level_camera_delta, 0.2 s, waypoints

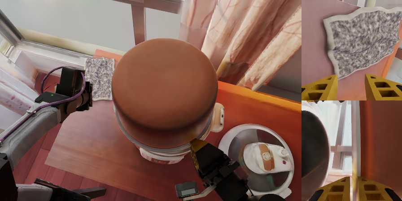R 98 488 77, -58 10 81, -4 -100 9, 4. L -234 749 310, 4 87 50, 5 -50 86, 27. Camera 833, 0 94 35, 100 0 0

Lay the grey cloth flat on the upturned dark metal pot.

R500500500500500500496 L497504495497500502499
